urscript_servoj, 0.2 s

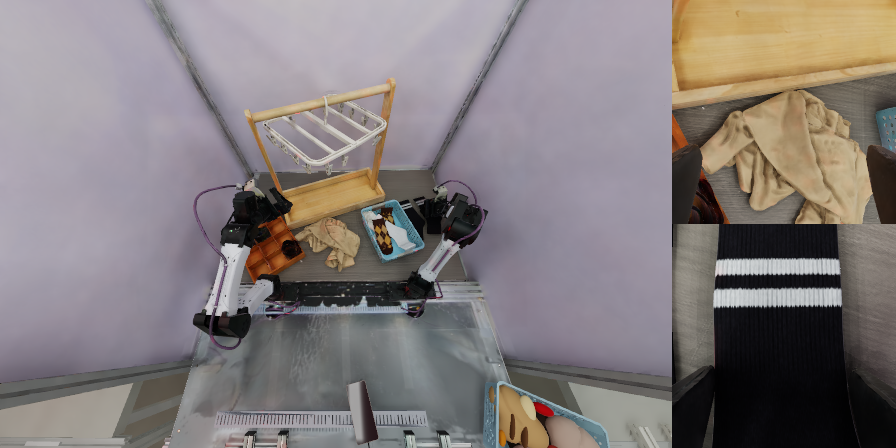R joints -33 118 64 6 -39 -35, 439 -478 19, 78 24 -58, 30 -95 0, 73. L joints -5 50 62 -41 5 -30, 272 245 298, 86 -18 -49, 9 -88 48, 88. Camera -188 4 950, 50 2 -86, -1 -100 -3
servoj([-0.5812, 2.0567, 1.1232, 0.0996, -0.6741, -0.6118]) # right
rq_move(44) # right
servoj([-0.0916, 0.8808, 1.0828, -0.7116, 0.0888, -0.5211]) # left
rq_move(0) # left

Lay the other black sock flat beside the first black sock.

servoj([-0.5383, 2.0213, 1.1741, -0.1000, -0.5567, -0.6690]) # right
rq_move(62) # right
